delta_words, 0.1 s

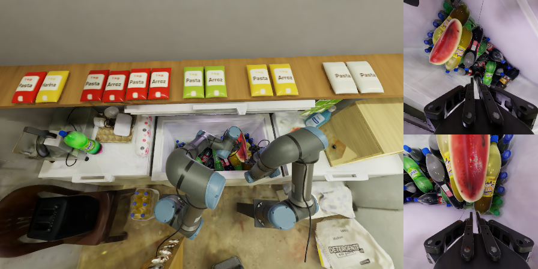R 359 1279 274, -13 99 -1, 99 13 7, 10. L 144 1126 388, -8 99 11, -71 2 -70, 10. Camera 1627, -2 92 38, 100 2 0

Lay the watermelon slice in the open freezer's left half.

R left 4 down 21 away 1 tipnear 1 close 1 L right 59 down 40 away 55 tipaway 2 cw 11 tipleft 3 close 1
